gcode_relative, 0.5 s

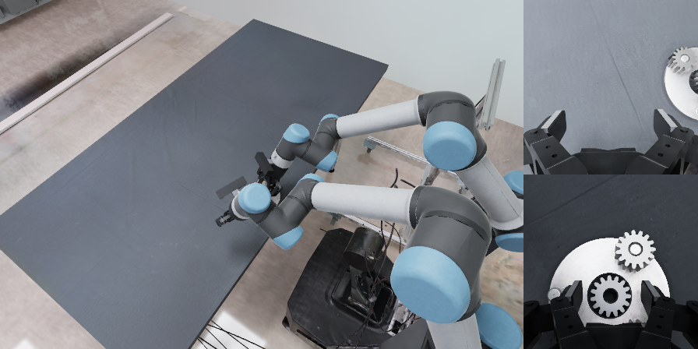R 753 120 42, 24 37 -90, 84 -54 0, 57. L 747 301 132, 42 -15 -90, -35 -94 0, 85. Camera 368 709 1081, 33 -50 -80, -84 -55 0

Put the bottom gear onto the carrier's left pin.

T1 G91 G1 X-0.1 Y-0.1 Z-0.2 A0.4 B0.0 C0.0 S15.5
T2 G91 G1 X0.0 Y0.0 Z0.0 A0.0 B0.0 C0.0 S84.5
